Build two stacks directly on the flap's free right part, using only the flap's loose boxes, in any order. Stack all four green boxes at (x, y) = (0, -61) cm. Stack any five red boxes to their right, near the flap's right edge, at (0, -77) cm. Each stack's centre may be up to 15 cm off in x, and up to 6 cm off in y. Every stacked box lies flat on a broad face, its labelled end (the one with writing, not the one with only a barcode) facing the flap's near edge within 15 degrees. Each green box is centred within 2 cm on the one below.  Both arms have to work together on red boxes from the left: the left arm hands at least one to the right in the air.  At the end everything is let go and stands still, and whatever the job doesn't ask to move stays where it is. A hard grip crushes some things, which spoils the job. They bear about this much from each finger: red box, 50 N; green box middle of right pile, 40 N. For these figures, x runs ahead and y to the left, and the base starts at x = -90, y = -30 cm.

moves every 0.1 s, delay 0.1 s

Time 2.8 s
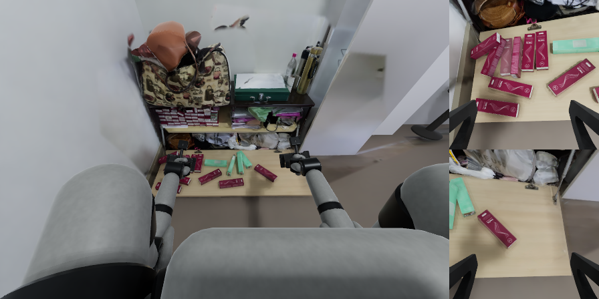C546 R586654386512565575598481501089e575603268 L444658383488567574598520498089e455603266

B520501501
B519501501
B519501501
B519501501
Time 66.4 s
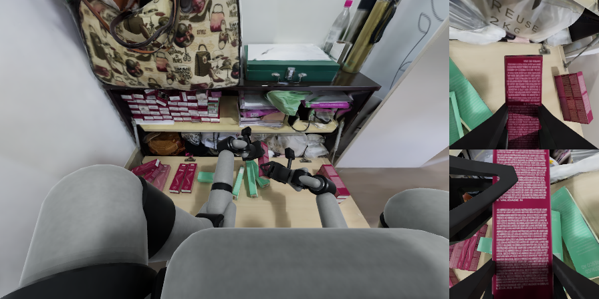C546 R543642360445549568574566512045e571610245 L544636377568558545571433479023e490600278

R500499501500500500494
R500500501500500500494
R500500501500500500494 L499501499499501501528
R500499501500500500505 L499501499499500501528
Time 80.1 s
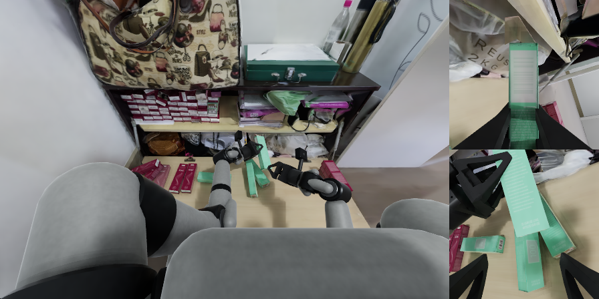C546 R552636352463558572585553501069e564612237 L545638389579521557542413474018e492597282

L502498501
L502499500
hold
hold
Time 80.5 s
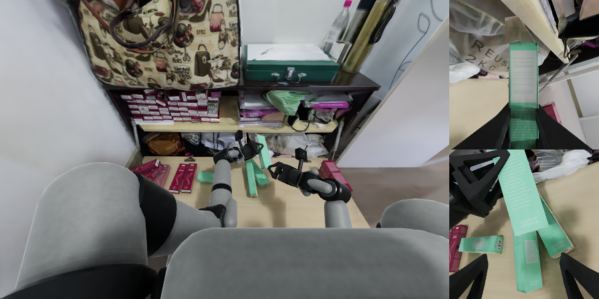C546 R552636352463558572585553501069e563612237 L545637390579520557541413474018e492597282

hold
hold
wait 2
R499501505501498498500
R499501511502496497500
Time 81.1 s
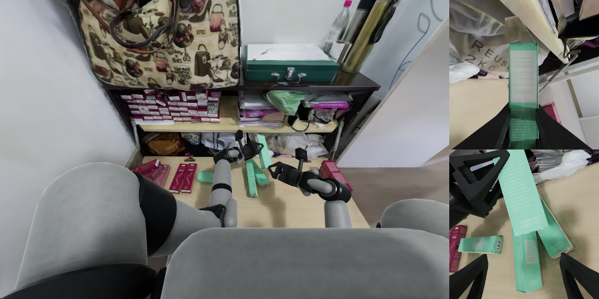C546 R552636352463558572585553501069e563612237 L545637390579520557541413474018e492597282

R498501518504494496500
R501500524507493494500
R499501524507492494500
R501502523506493493500
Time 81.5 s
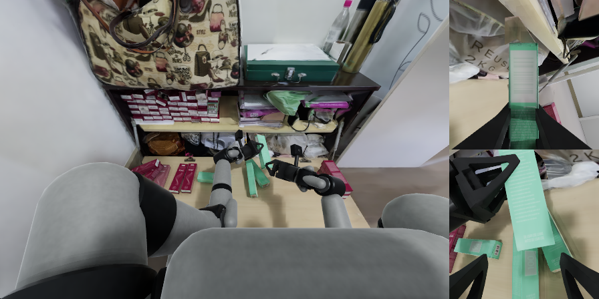C546 R550637358460556573587548512069e569611241 L545637390579520557541413474018e492597282

R500500523505493494500
R500500522505493495500
R499503522504495496500
R496506520503497497500
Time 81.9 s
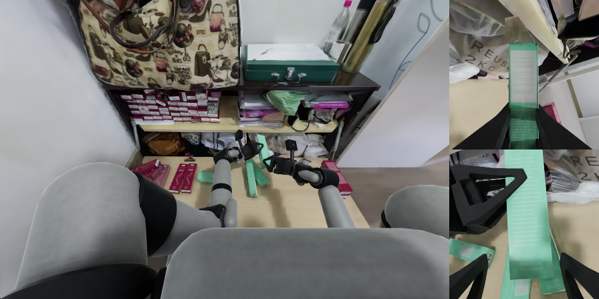C546 R549638366457554572589540523069e575609248 L545637390579520557541413474018e492597282

R494507518502498498500
R495506516
R496505514
R495503513 Le494501501
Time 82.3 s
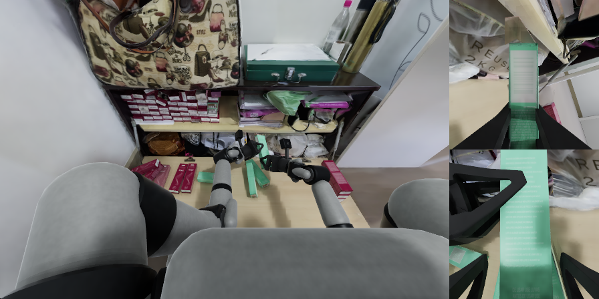C546 R547642371457555572589537525069e576607253 L545637390579520557541413474018e492597282

R496502511 Le494501501
R498501509 L499502500
R499500507501500500494 L497505500
R500499504501500500494 L499504499
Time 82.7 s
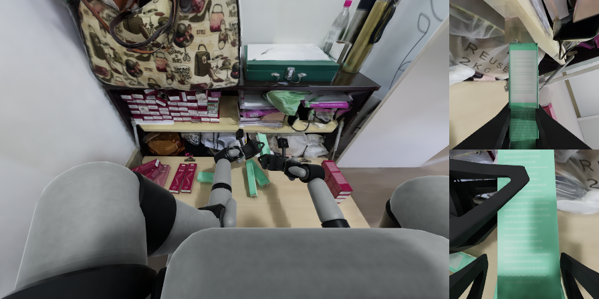C546 R546644374457555572589537525068e575607256 L546636390580519557540412473018e492597282

R500498503501500500489 L499502500
R501498503501500500489
R501498503501500500489
R501498503501500500489
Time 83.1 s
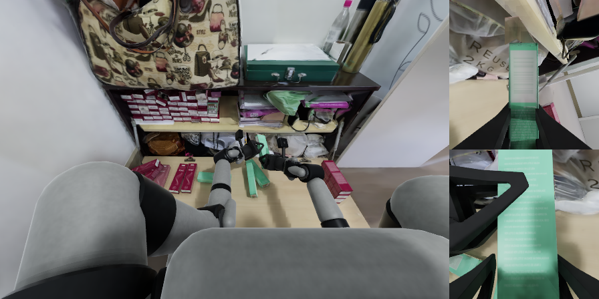C546 R546644374457555572589537525051e575607256 L546636390580520557541413474018e491597282

R500498502501500500489
R499498502501500501489
R499499501500500501489
R499499501500500501489
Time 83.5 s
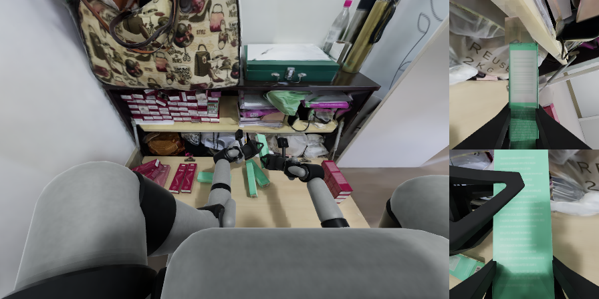C546 R546644375458555572590536525042e575607256 L545636390579520557541413473018e491597282

R499499501500500501494
R499499501500500500494
R499499500500500500494 L500501499500500500529
R500500500500500500505 L500501499500500500529
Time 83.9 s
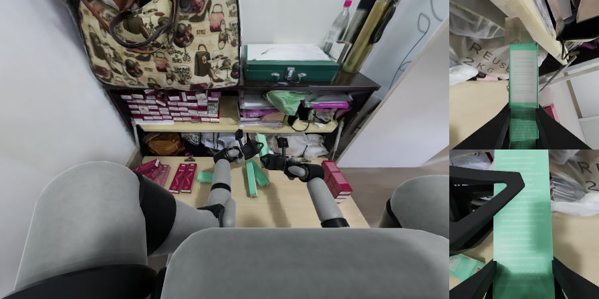C546 R546644375457554572590537525042e575607256 L545636390579520558541413473022e491597282

R502501501 L492499494500500500519
R504502501 L484497490
R506504500 L474500484501502502500
R508506498 L470503479501504504500
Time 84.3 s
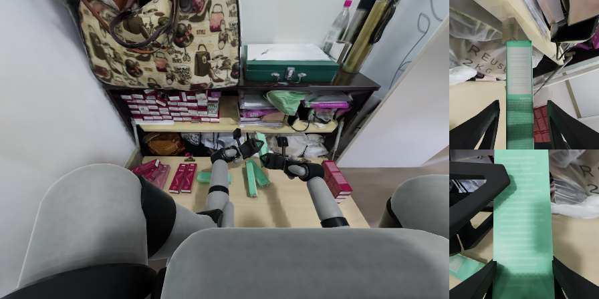C546 R546643375456554572589537526042e575607257 L541634387580519557541413472045e489600278

R509506498 L473503482501503504500
R510505496499501498500 L479505487504507507500
R511507492498501498500 L482507489507513510500
R512506487497502497500 L478509492508514513521
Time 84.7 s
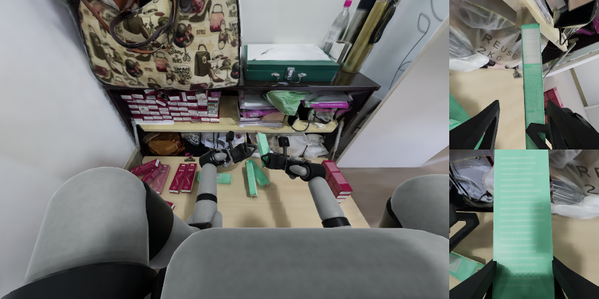C546 R548643375457554572589537526042e576607256 L532636381583524550545419464045e480603275

R511505483497502496500 L477509495508513515521
R510508480496502495500 L481510493508514514512
R512509478495503495500 L479510494508514514500
R513509479495503494500 L473512494507514514500
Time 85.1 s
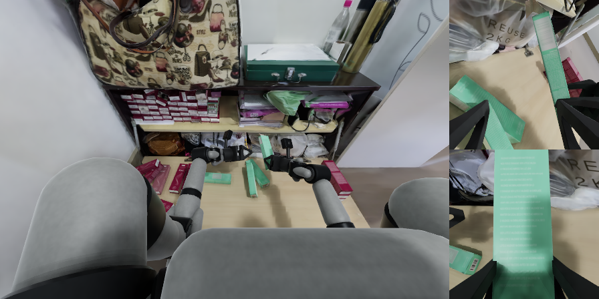C546 R551643370460558571591534523042e577607253 L525639378586534538551431448065e469601277

R513510480495503494500 L471513492508514514500
R513512483495503494500 L467514491507513513500
R513513485495503494500 L465516489506511512500
R511511488496502495500 L471513492505508509500
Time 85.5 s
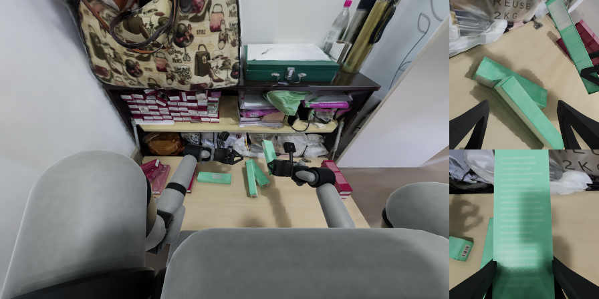C546 R554645364466564569594530518042e577608249 L513645375584548526551448431065e456596279

R514513488496503494500 L473513491505510510500
R517516486495503493500 L472513490507514512500
R520520484494503492500 L469512491507514513500
R523522484494503492500 L469512492507513514500
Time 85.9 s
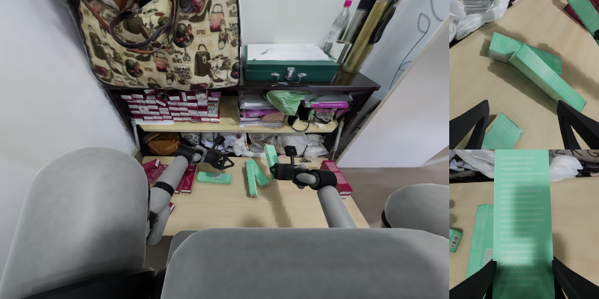C546 R557648361471569566595526515042e578608247 L504649372580557518546460421065e449593279

R522522486494504492500 L476511492507514513500
R521523487494504492500 L479509493507514513500
R518521488494503492500 L481508494507514514500
R516519488494503492500 L483506495507514514500
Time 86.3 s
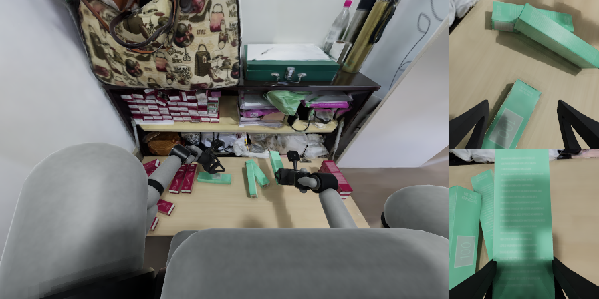C546 R565655357480576563598518510042e578608246 L494654368569571510535479408065e442588280

R515516490494503492500e493503499 L485505496507514513500
R512515491494503493500e491504501 L485505496507514513500
R506510494497502497500 L490504497504509508500
R506509495497502496500 L492503498504508508500
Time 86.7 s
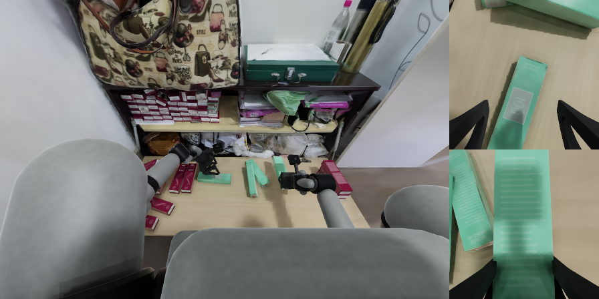C546 R568659355488580558599511506042e577608246 L490655367559580507522492403065e439585281

R508510494495502494500 L491504497505510510500
R507510494495502495500 L493502498504509508500
R507506497497502495500e489504502 L493500499505510509500
R509506498497503494500e487504503 L493501499507512512500
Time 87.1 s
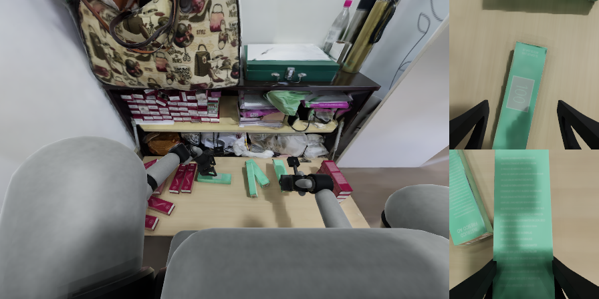C546 R571662353494584554600504504042e575608247 L486657367549587505509501400065e437582282

R505508496496503495500 L493502498507513513500
R506508495496502495500 L492501499507512512500
R506505497497501496500 L495499502504507507500
R505502498499501497500 L497499503502502503500
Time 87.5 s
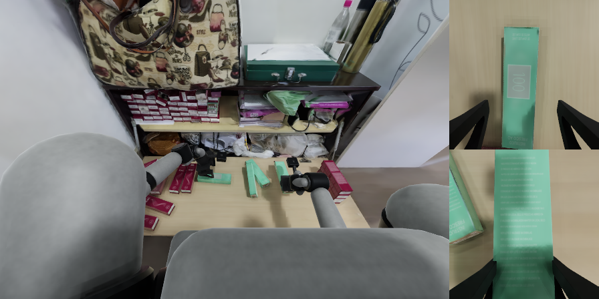C546 R571664352498586551600502501042e573609249 L485658365537593505494508400065e436580282

R505501499e495502500 L499499502
R504503498
R501503497
R502503496
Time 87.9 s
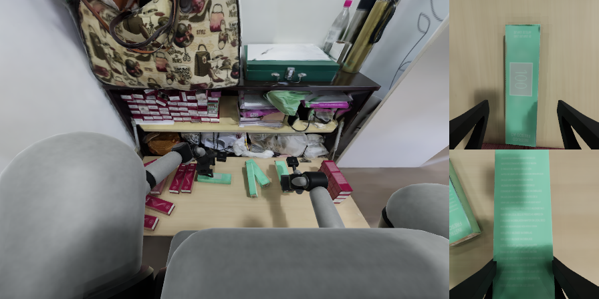C546 R572664353500586551600500501042e572609249 L484658366536593506493509401065e436579283

R502502497
R502502498
R502502498
R501502499
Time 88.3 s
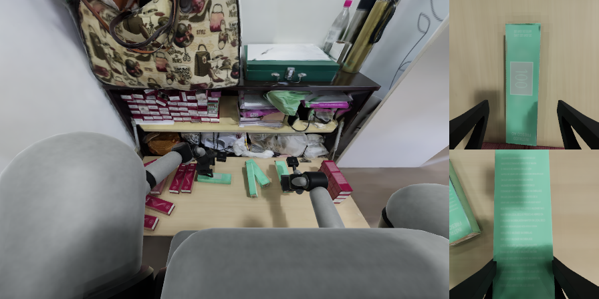C546 R572664353500586551600500501042e571609249 L484658366536593506493509401065e436579283

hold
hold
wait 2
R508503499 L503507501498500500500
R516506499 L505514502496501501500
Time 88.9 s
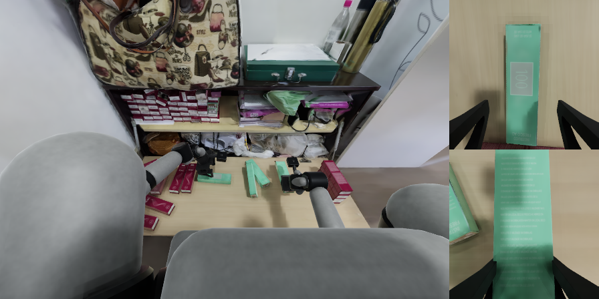C546 R573664353501586551600499501042e572609249 L484658366535593506493509401065e436579283

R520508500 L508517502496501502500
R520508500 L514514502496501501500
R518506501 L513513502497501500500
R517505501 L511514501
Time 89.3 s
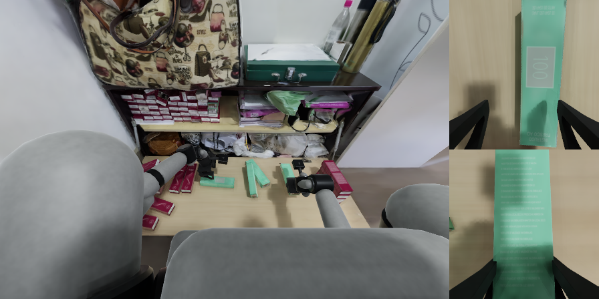C546 R581667351502586550600498500042e575609248 L486666367532595501492504400065e442581286

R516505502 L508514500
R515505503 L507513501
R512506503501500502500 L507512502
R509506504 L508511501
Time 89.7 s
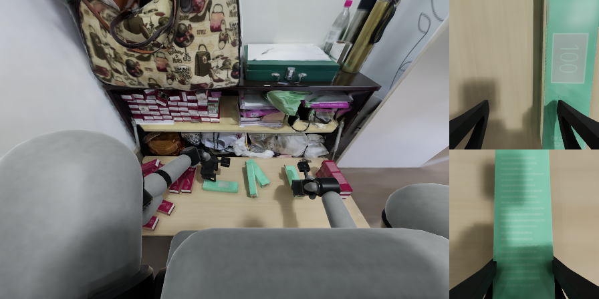C546 R587670350502587550600498500042e578608248 L487670367532595500491503400065e446582288

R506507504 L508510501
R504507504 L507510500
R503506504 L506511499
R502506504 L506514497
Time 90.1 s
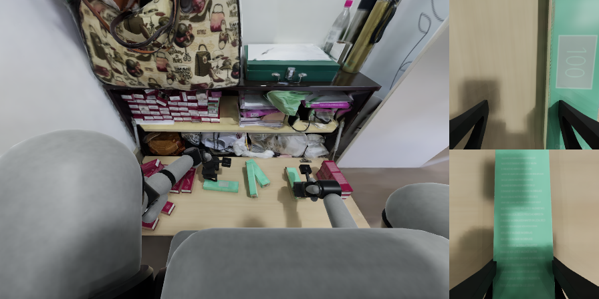C546 R589674350501587550600500499042e578607248 L488672368532595501491504400067e449583290

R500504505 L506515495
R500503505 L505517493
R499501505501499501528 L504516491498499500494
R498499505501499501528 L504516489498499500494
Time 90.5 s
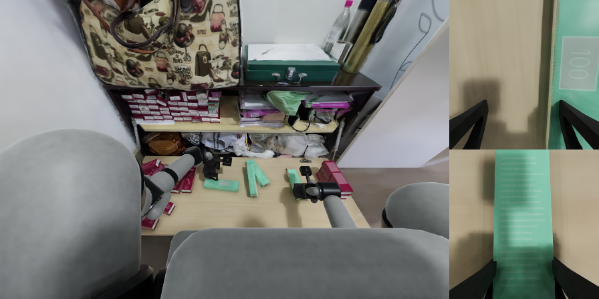C546 R590677350501587550600500499047e578607249 L489672370533594502491505401067e451583291

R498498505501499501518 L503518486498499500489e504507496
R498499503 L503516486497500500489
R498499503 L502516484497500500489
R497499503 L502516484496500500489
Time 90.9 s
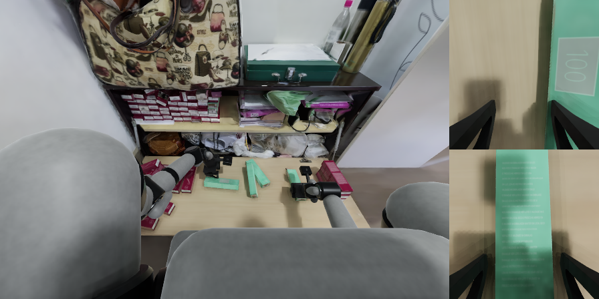C546 R590677351500587550600500499070e579607249 L490672371533594503491507401049e452583291

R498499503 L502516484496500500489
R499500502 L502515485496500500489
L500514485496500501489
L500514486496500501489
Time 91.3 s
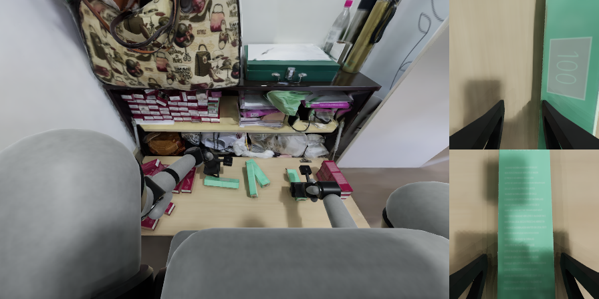C546 R590676351500586551600500500070e579607249 L490673371533594503491506401033e452583291

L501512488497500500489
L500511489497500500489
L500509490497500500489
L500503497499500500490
